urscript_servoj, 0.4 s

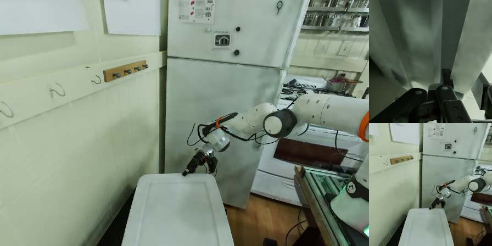R joints -43 98 11 -43 60 101 -63, 634 -193 -307, 44 84 -31, -5 37 93, 24. Camera 484 542 395, 20 -87 -45, -96 -26 6
servoj([-0.7447, 1.7020, 0.1837, -0.7578, 1.0422, 1.7679, -1.1028])
rq_move(186)

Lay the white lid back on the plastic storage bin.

servoj([-0.7568, 1.6333, 0.1768, -0.8545, 1.0529, 1.7905, -1.1222])
rq_move(136)
